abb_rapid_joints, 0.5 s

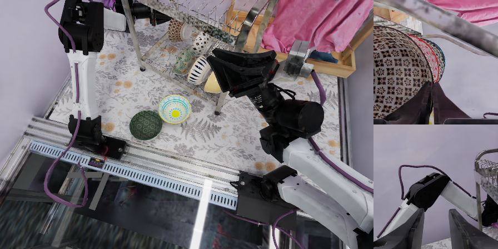R joints 41 53 22 69 -21 26, 169 -47 386, 30 76 58, 95 -28 -13, 25. L joints 6 138 92 40 69 -79, 542 182 158, 43 -90 -6, -9 -10 99, 2. Camera -135 -64 705, 39 11 -91, 26 -96 0
T_ROB_R: MoveAbsJ [41.2,52.9,22.3,69.0,-21.0,26.5], vmax, fine, tool0;
T_ROB_R: g_MoveTo 24.5;
T_ROB_L: MoveAbsJ [5.5,137.9,92.0,40.0,68.7,-79.0], vmax, fine, tool0;
T_ROB_L: g_MoveTo 2.4;

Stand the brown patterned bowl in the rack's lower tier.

T_ROB_R: g_MoveTo 24.1;
T_ROB_L: MoveAbsJ [5.9,138.5,92.3,38.5,69.1,-77.4], vmax, fine, tool0;
T_ROB_L: g_MoveTo 0.0;
